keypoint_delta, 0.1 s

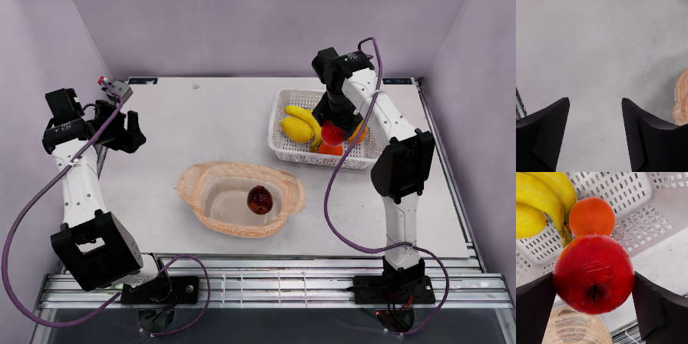R 205 758 606, 26 93 25, 77 -4 -64, 75. L -338 693 545, 34 59 73, 91 0 -42, 59. Camera 933, -2 85 52, 100 2 0

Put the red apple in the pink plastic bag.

R482461467491493496462509535 L500500500504500498496500502
